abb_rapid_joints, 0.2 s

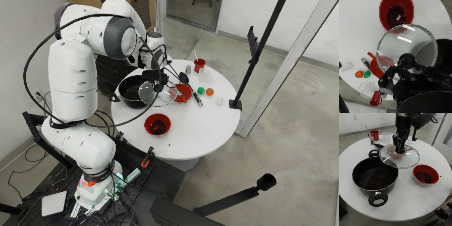R joints -4 24 7 -124 -6 147 -6, 564 41 183, -1 2 -100, -24 97 2, 46. Camera -122 -382 979, 54 27 -80, 45 -89 0
MoveAbsJ [-3.6,23.6,7.1,-123.8,-5.6,147.3,-6.1], vmax, fine, tool0;
g_MoveTo 45.8;

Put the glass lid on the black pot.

MoveAbsJ [0.0,21.9,7.2,-123.5,-6.9,145.8,-0.4], vmax, fine, tool0;
g_MoveTo 5.9;
